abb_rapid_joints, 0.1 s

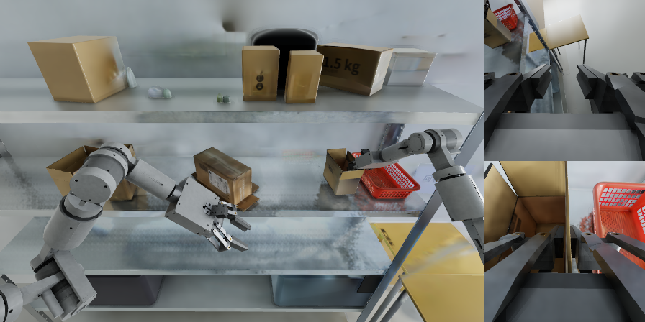R joints 141 -59 -88 -70 28 80 4, 863 -446 102, 68 5 -73, 7 -100 1, 4. L joints 37 91 -60 -109 -52 96 19, 475 -1 174, 5 -70 -72, -97 15 -21, 40. Torso joints 323. Base. Camera 100 1 652, 83 0 -55, 0 -100 0
T_ROB_R: MoveAbsJ [140.7,-58.5,-87.8,-70.4,27.8,80.3,4.1], vmax, fine, tool0;
T_ROB_R: g_MoveTo 4.2;
T_ROB_L: MoveAbsJ [36.9,91.4,-60.1,-108.7,-51.9,96.2,19.1], vmax, fine, tool0;
T_ROB_L: g_MoveTo 39.6;
Set_torso [323.0];
Set_base [0.0,0.0,0.0];

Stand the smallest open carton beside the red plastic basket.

T_ROB_R: MoveAbsJ [140.6,-58.1,-86.8,-68.9,25.5,79.9,5.8], vmax, fine, tool0;
T_ROB_R: g_MoveTo 2.8;
T_ROB_L: g_MoveTo 41.1;
Set_base [0.0,0.0,-0.1];
